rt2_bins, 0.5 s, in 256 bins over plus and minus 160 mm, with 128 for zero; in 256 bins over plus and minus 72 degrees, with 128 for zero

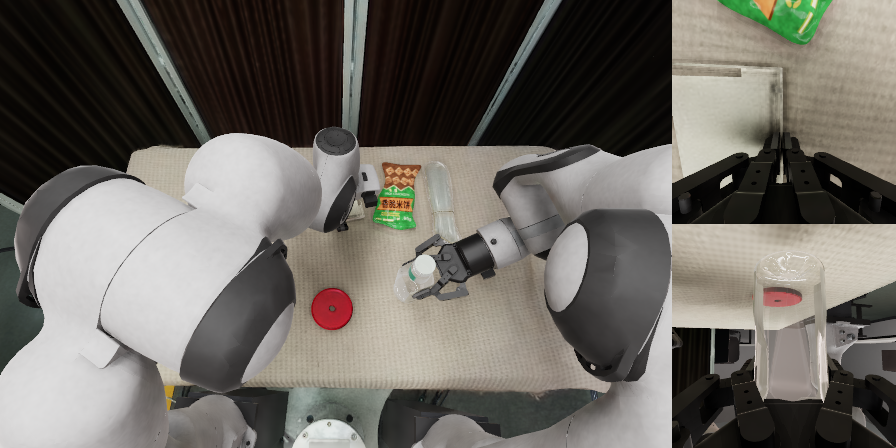R 318 -146 127, -38 86 -34, -92 -40 1, 50. L 490 24 29, 0 -1 -100, -96 -27 0, 3. Camera 113 -7 876, 39 4 -92, 7 -100 -1

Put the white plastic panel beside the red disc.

0 128 128 128 128 128 128 224 127 128 157 128 128 128 255
